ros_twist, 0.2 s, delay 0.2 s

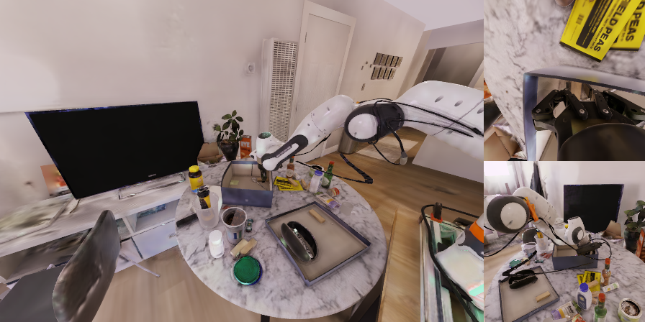R 784 -75 22, 17 -24 -96, -70 66 -28, 42. Camera 260 602 582, 65 -61 -45, -69 -72 -2

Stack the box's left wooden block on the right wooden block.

twist: {linear: {x: -0.001, y: 0.000, z: 0.000}, angular: {x: 0.01, y: 0.01, z: 0.00}}
gripper: {position: 0.000}
